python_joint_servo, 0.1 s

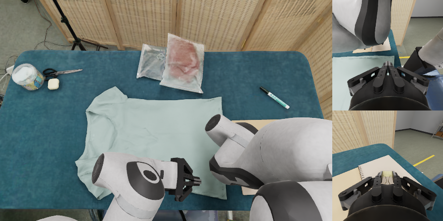R joints 4 27 -4 -138 -55 119 119, 348 -408 27, -36 -74 -57, -90 44 0, 29. L joints -9 -2 -34 -154 -106 144 99, 289 -123 143, 0 -76 -65, -100 0 0, 1. Camera 246 -31 853, 36 2 -93, 7 -100 0
right.servo_j([0.061, 0.477, -0.067, -2.404, -0.964, 2.070, 2.074])
right.gripper.move(0.029)
left.servo_j([-0.165, -0.029, -0.586, -2.681, -1.855, 2.509, 1.723])
left.gripper.move(0.001)

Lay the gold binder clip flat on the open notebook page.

right.gripper.move(0.005)
left.gripper.move(0.000)
